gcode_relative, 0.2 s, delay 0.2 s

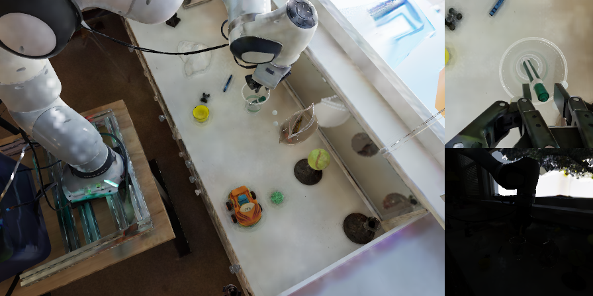R 570 -36 162, 0 23 -97, 99 -13 -3, 32. Camera 236 -462 877, 17 37 -91, 91 -42 0

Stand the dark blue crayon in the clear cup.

G91 G1 X-0.3 Y0.1 Z0.5 A0.0 B0.0 C0.0 S31.5
